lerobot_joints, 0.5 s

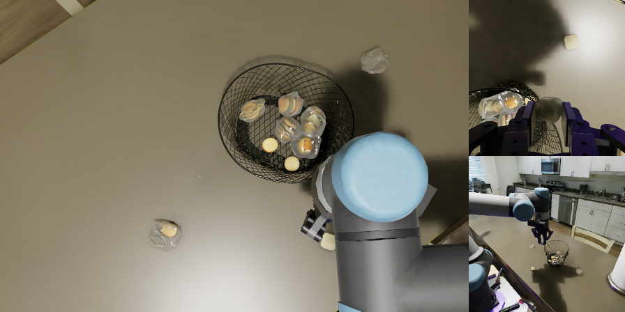R joints -211 -107 115 -99 -90 127, 384 -74 199, 1 -1 -100, -38 92 -1, 23. Camera 412 60 1004, 10 -7 -99, -57 -82 0
{"j1.pos": -210.9, "j2.pos": -106.6, "j3.pos": 114.8, "j4.pos": -98.5, "j5.pos": -90.0, "j6.pos": 126.6, "grip.pos": 27}

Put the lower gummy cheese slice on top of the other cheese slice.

{"j1.pos": -211.5, "j2.pos": -107.9, "j3.pos": 115.0, "j4.pos": -97.3, "j5.pos": -90.0, "j6.pos": 125.9, "grip.pos": 27}
